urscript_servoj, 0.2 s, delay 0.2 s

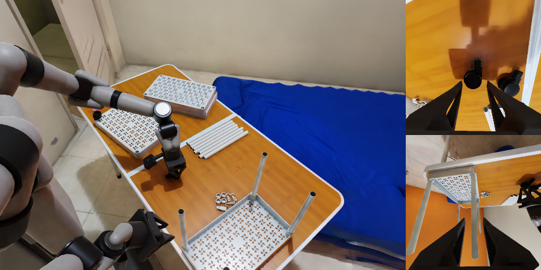R joints -60 110 -123 -145 -123 15 -36, 218 -228 198, 69 -5 -72, 8 100 1, 36. L joints -35 27 -55 -88 -67 -55 -64, 386 32 40, 0 -5 -100, 23 97 -5, 49. Camera 134 -507 860, 40 56 -73, 82 -58 0
servoj([-1.0436, 1.9174, -2.1400, -2.5346, -2.1534, 0.2553, -0.6254]) # right
rq_move(154) # right
servoj([-0.6065, 0.4640, -0.9605, -1.5440, -1.1765, -0.9684, -1.1148]) # left
rq_move(117) # left

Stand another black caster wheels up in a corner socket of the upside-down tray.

rq_move(152) # right
servoj([-0.5862, 0.4394, -0.9523, -1.5038, -1.2105, -0.9812, -1.0863]) # left
rq_move(118) # left
